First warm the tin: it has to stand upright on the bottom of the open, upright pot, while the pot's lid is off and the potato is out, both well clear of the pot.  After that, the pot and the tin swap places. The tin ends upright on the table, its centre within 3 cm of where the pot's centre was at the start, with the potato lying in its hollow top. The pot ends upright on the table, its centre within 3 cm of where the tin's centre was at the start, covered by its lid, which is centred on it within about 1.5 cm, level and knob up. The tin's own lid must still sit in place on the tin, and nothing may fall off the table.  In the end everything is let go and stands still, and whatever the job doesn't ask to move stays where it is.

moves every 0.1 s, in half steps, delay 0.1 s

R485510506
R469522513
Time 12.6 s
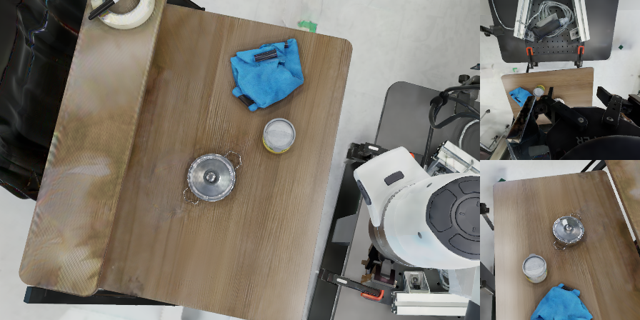C583 R547702249502600496473497404084e658599229

R441548527
R417570539
R392594555502500498495
R373608569503500496495
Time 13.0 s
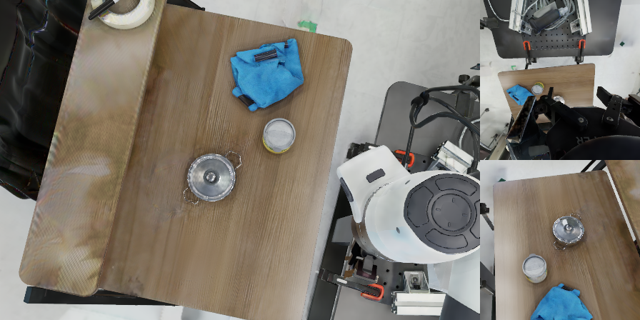C583 R540708250500600496472496404084e649598231

R362618577503498496492
R357624580
R355624580503498496495
R353624579
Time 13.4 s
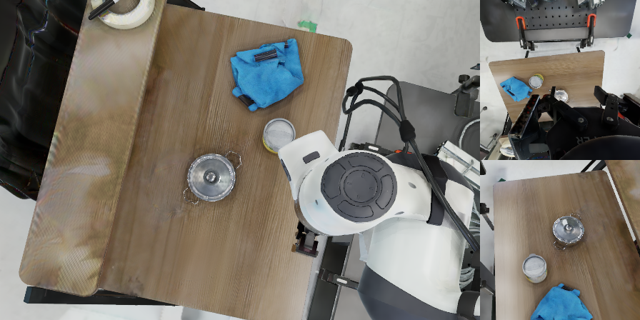C583 R523724258500600497471497404076e625598238

R353624579
R351624579504496499500
R353626579504496499495
R354630577504496499495
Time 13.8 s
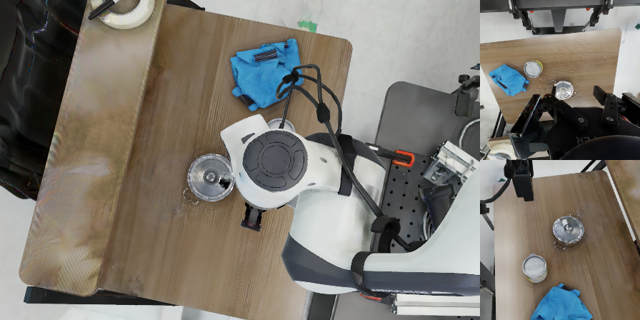C583 R505741267500600498471498404073e600607247

R371636568504496499494
R387642561
R417630547
R441616537
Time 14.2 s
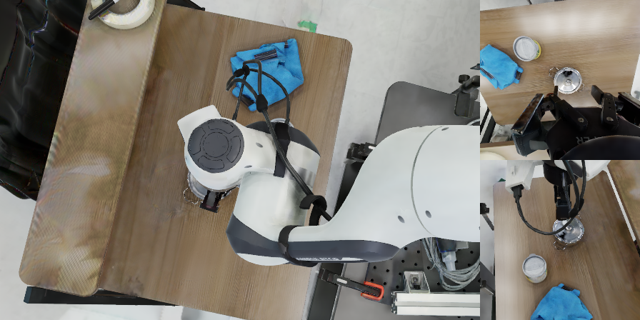C583 R490757274500600499471499404067e582621252

R465584527
R483558519
R489528516
R492510515
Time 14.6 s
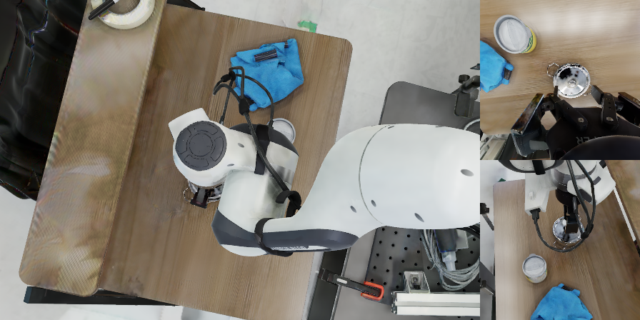C583 R485774277501600498471499404067e573633255

R492498515
R492496515
R493498515
R496498513
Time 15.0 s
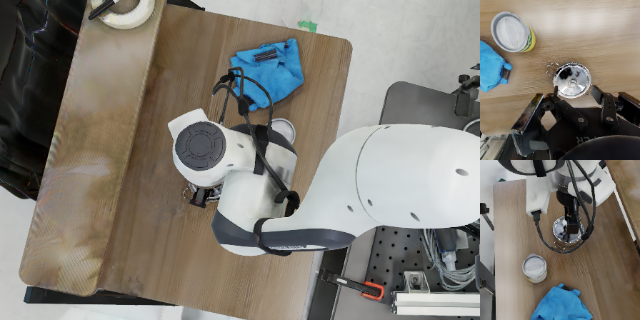C583 R484775277500600499471499404067e572634255

R498500512
R499502508
R501502504
hold
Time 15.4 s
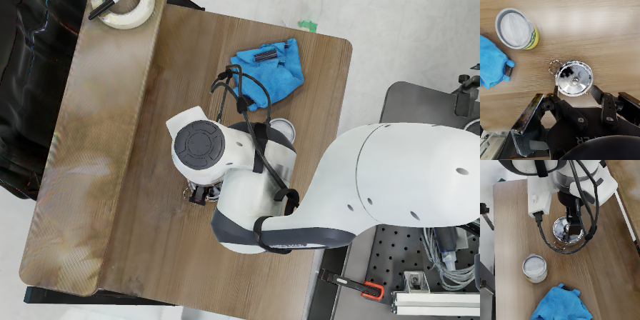C583 R484774278500600500473500404067e572634256

hold
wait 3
R499510494
R495522491
R496536489
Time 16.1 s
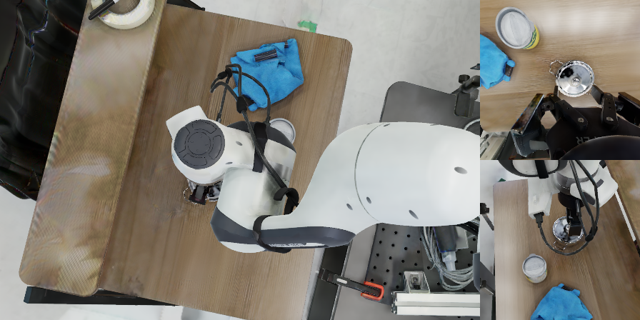C583 R484775279500600500473500404067e572635256

R496544487
R498540488
R500532488
R497520491
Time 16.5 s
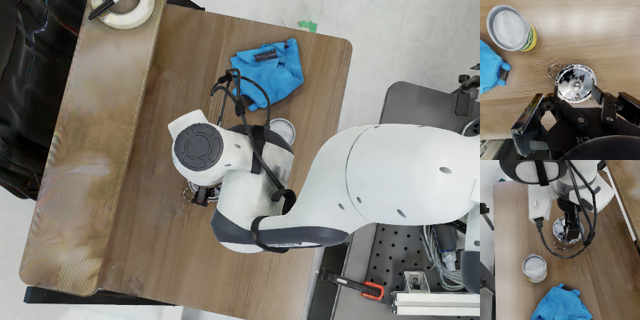C583 R485780278502600499473500404067e570637256

R495508493
R493502493
R493500495
R493498495501502504460
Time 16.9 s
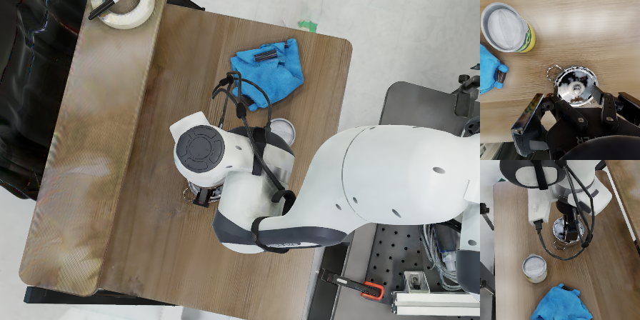C583 R486782278502600499473500404067e570639256

R493500495501502504460
R495500493501502504460
R499500494502502502460
R503502496502502500460
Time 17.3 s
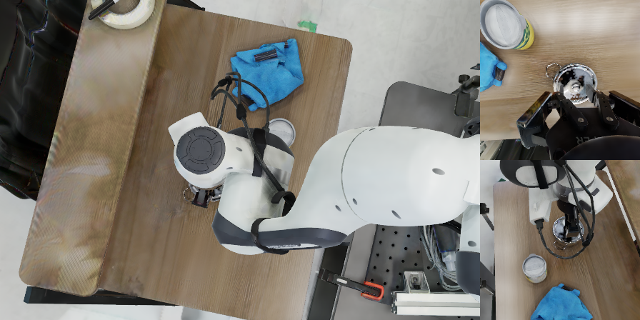C583 R484782277501600500474500404046e570639256

R507502497500502500463
R506500501500502500471
R506500503500502500480
R506498503500502500484
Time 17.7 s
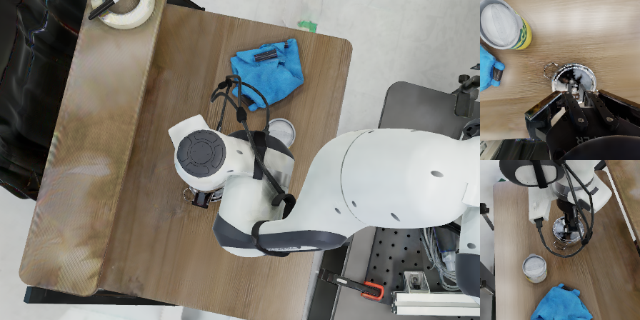C583 R484782276500600500473500404017e569639256

R506498503500500500484
R506498503500500500484
R506498503
R506498503
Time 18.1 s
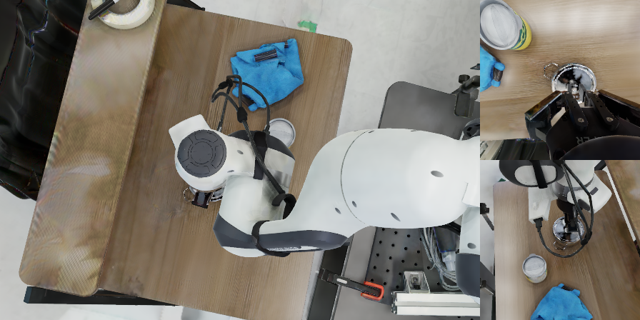C583 R484782276500600500472500404017e569639256

R506498501
R504498501
R504484499
R507468497
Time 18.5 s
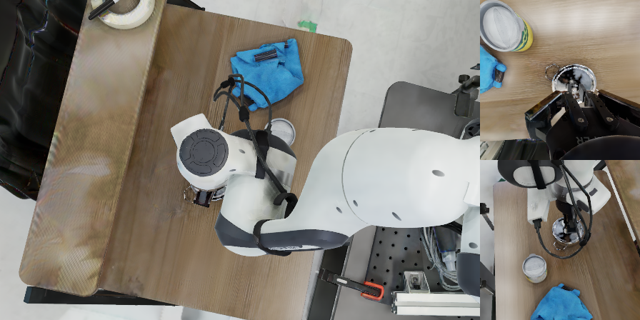C583 R485782277500600500472500404017e570638256

R505446493
R504424490
R505422458
R508430424
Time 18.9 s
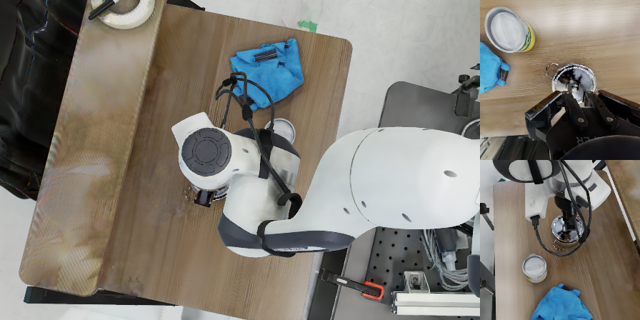C583 R485777277499600500472500404017e572635255

R516450375
R522466341
R526484328
R526492328
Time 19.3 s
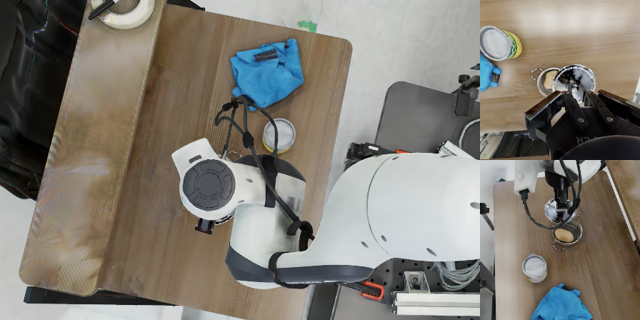C583 R487771261499600500473500404017e574629248

R518516353
R510538378
R501564419
R492584452
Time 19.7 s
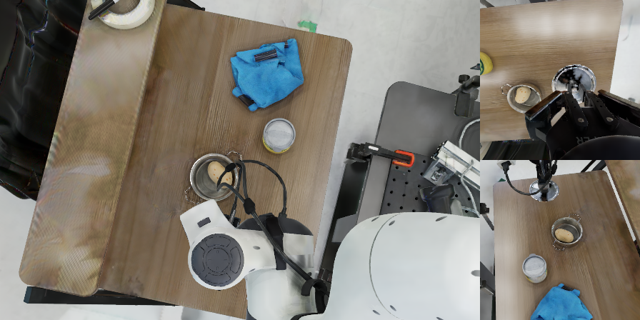C583 R491773240501600500473500404017e575627240

R485586479
R479580494
R478560500
R478542500
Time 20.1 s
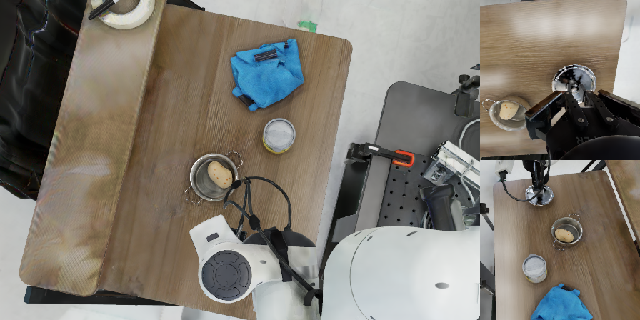C583 R494785234501600499473500404017e570633237

R476522500
R474510500
R472504499
R472502499
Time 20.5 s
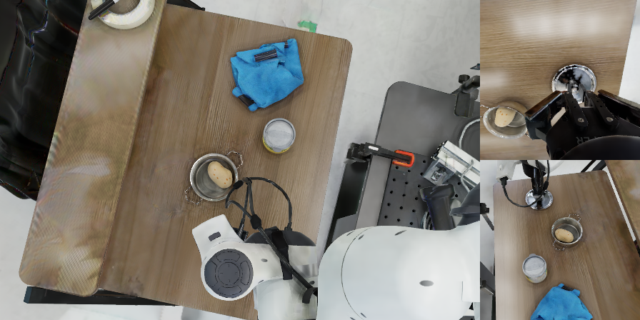C583 R494789234501600499473500404017e568636237

R474504498
R478506498
R486506498
R494506499
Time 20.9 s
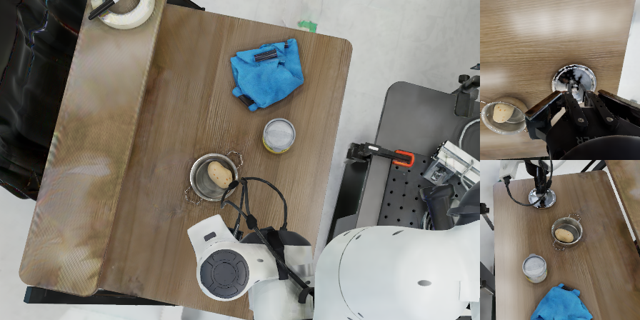C583 R491789234499600500473499404017e568636237

hold
hold
R506498501
R506498501
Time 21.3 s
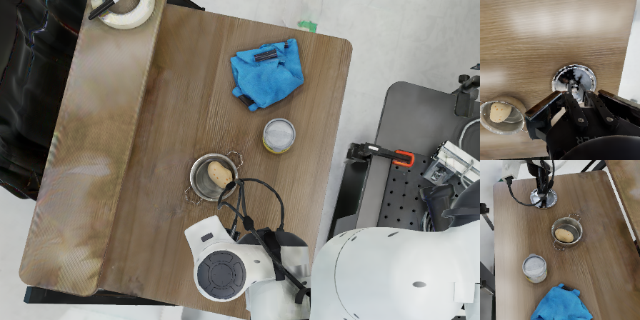C583 R490790234499600500473500404017e567638237

R506498501
R506498501
R506498501
R506498501
R506498499
R506498499
R506498499
R504498499
R504498499
R504498499
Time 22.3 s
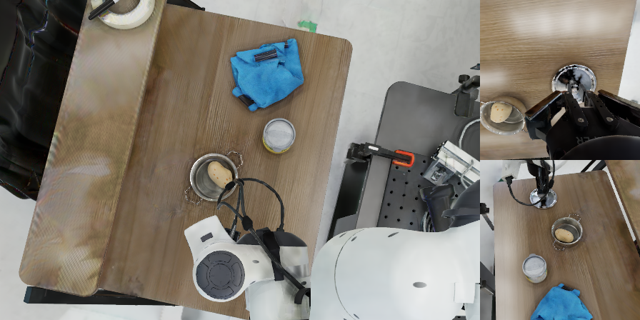C583 R490790234500600500473500404017e567638237

hold
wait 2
R502498500500500500529
R502498500500500500529
R500498500500500500528
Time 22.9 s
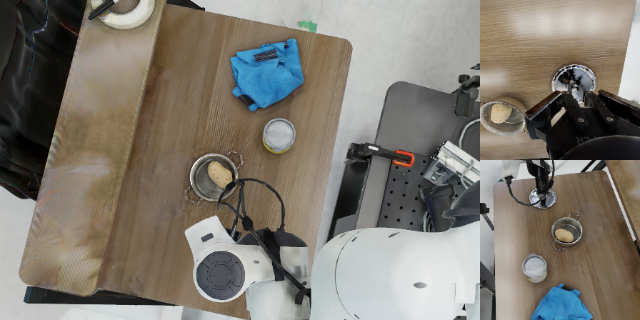C583 R491790234500600500473500404017e567637237

R498496502500500500520
R494496501500500500512
R494496501
R496496501
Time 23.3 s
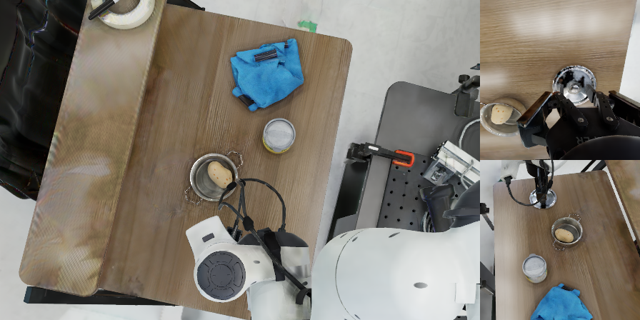C583 R491790234501600500473500404046e567637237

R496498501
hold
hold
hold
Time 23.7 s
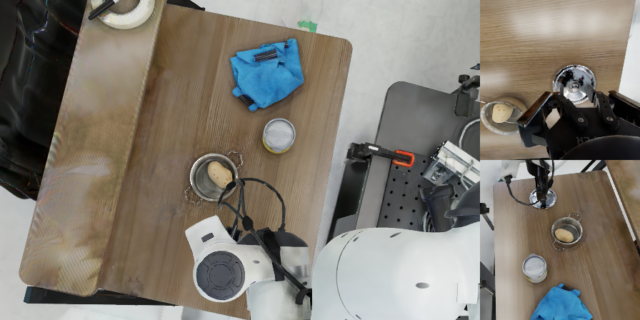C583 R491789234501600500473500404046e568637237

hold
R496502499
R508486499
R518470499
R519440509500504500500
R519416519500508500500
R504416563500524500500
R490426602500536500500
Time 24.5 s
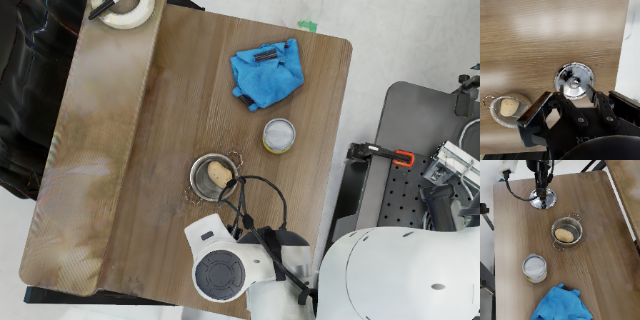C583 R491782236500600501471501404046e570633238

R487454640498552502500
R488480660496560501500
R488500658494562501500
R486512646494558501500
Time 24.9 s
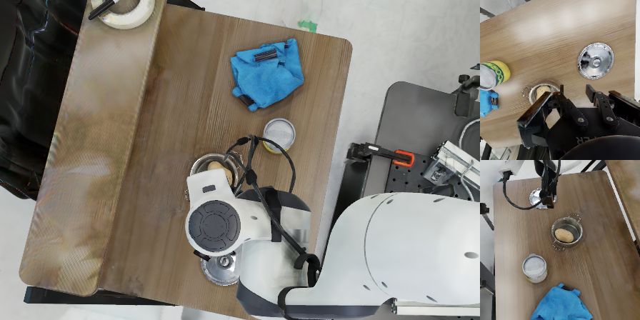C583 R489774254500600503452502412046e574628242

R481526614494546501500
R478538588496536501500
R478546549496524501500
R480550523496516501500
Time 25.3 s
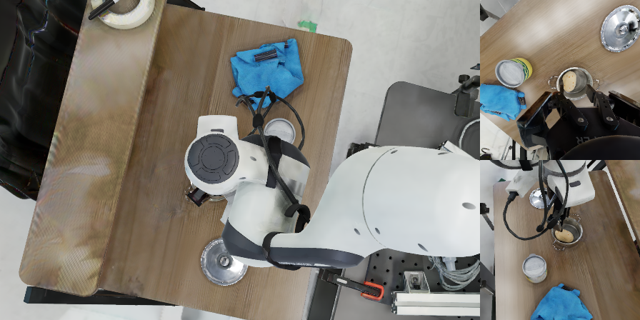C583 R489774276501600502432502427046e573630249

R483542503496510501500
R485530495496506501500
R487520496495506503500
R487514496495504503500
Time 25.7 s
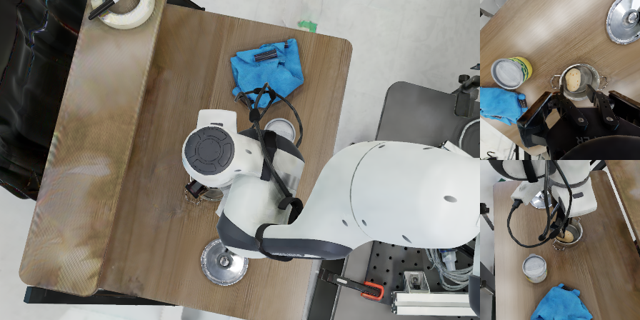C583 R488778279502600502428503430046e571634251

R489514494495504503500
R489514494495504503500
R491514494
R492512497
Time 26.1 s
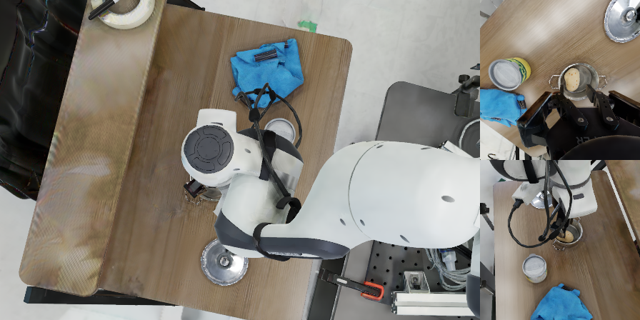C583 R488779279501600501427502432046e570635251

R494508497
R494502497
R496498499
R498498502
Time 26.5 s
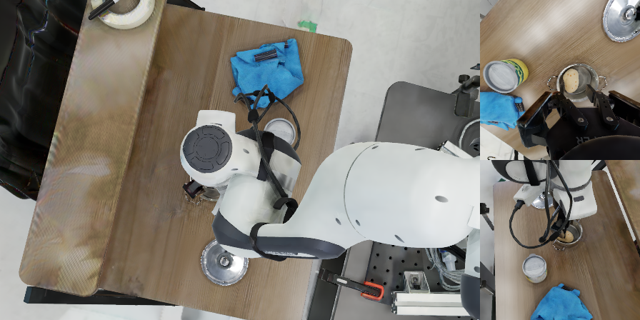C583 R487780278501600500426501433046e570636251

hold
hold
hold
hold
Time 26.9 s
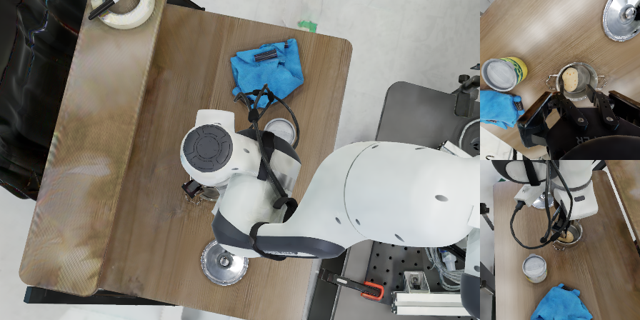C583 R486780279500600500427500432046e570636251

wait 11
R500504498
R502512498
R502518498
R500524498
